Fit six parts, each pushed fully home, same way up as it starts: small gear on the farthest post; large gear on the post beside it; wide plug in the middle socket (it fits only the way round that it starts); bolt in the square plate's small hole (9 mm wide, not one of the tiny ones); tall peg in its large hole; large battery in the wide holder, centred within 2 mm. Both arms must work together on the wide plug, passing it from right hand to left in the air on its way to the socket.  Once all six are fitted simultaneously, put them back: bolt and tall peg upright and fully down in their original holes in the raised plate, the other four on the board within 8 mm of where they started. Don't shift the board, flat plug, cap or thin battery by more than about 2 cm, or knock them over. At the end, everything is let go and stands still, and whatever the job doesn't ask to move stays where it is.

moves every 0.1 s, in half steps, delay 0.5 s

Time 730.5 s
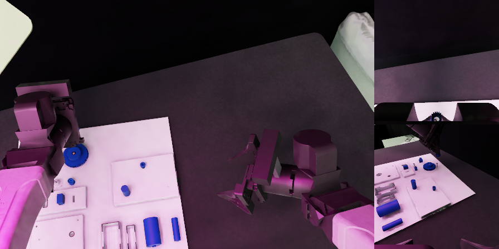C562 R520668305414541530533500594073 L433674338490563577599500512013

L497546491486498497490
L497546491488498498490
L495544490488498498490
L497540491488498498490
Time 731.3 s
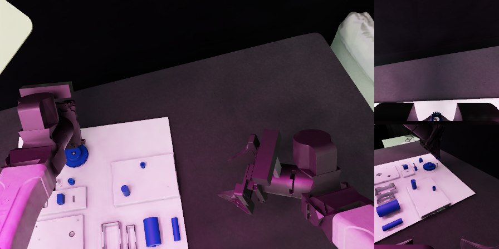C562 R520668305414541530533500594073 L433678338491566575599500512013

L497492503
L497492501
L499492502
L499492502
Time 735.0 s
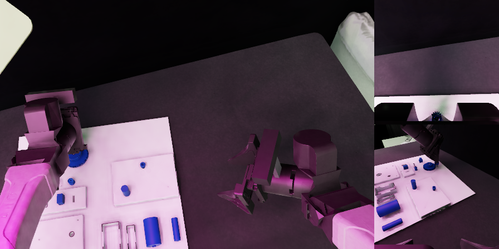C562 R520668305414541530533500594073 L433685337490569571599501513013

hold
hold
hold
hold
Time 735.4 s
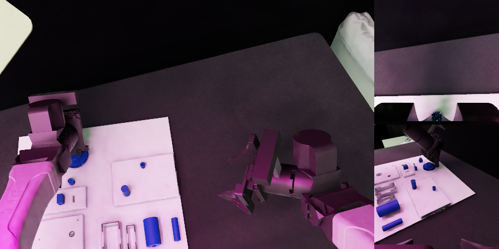C562 R520668305414541530533500594073 L432689337490571570599501514013

hold
L501500498500500500515
L500500500500500500515
L500500500500500500514
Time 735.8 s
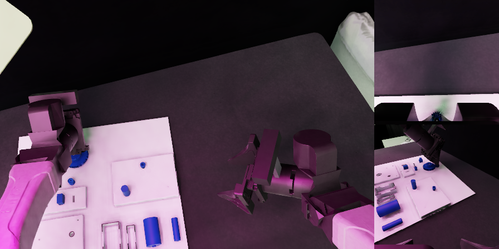C562 R520668305414541530533500594073 L432689337490571570599501514013

hold
L501476503504500499500
L500452506508500501500
L499436508513500500500
L501418511516500501500
L501410511518500502500
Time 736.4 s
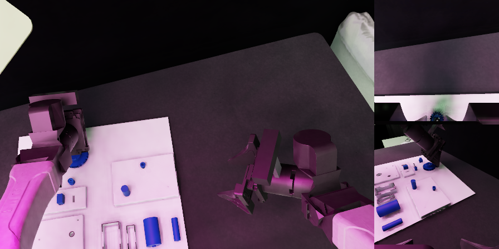C562 R520668305414541530533500594073 L432689337489571569599501514027

L501402511520500503500
L527408496516506501500
L554418482511512499500
L556436477506514500500
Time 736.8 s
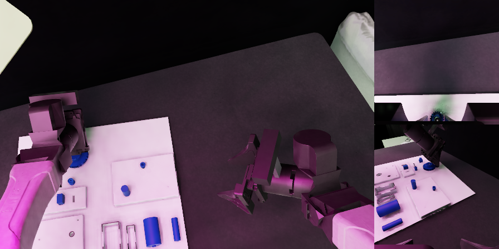C562 R520668305414541530533500594073 L432689337489572569599501514026

L573456465498518499500
L580474457494518498500
L584482446490520499500
L566482453492516499500
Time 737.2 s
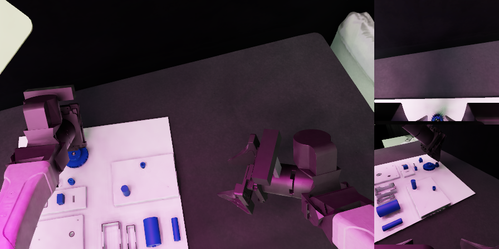C562 R520668305414541530533500594073 L433682338489568572599502514026

L568474455494518498500
L570470456494518498500
L580470449492520497500
L563472458494518498500
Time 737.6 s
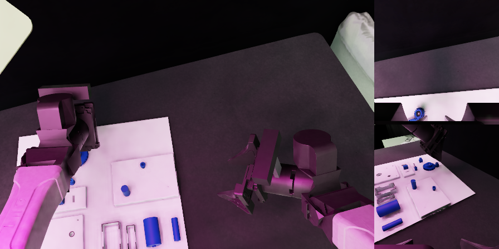C562 R520668305414541530533500594073 L443678335494569573600502507026

L568476453494518498500
L564478454494518498500
L563480451494518498500
L554476459494516498500
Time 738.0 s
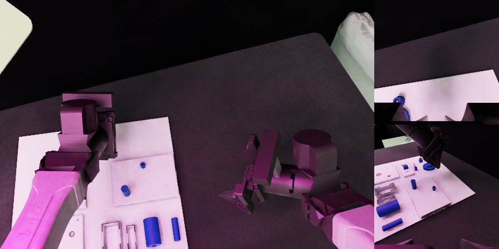C562 R520668305414541530533500594073 L454679330499573569600502499026

L548474463497514497500
L534482469497510497500
L523488476497508497500
L515490480497506497500
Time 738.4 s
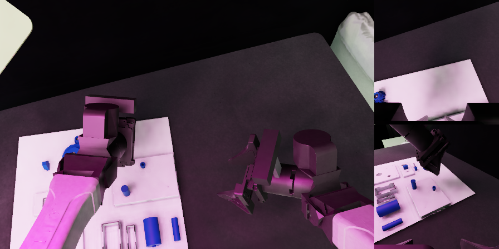C562 R520668305414541530533500594073 L465678325505575565600502491026

L513494481497504497500
L515498482497506497500
L516502482496506499500
L516508482496506499500
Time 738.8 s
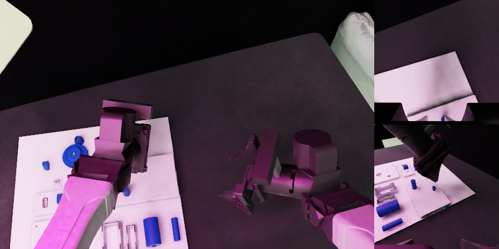C562 R520668305414541530533500594073 L471679321508578562599502485026

L514506484496504499500
L509506486
L505506485
L504506487
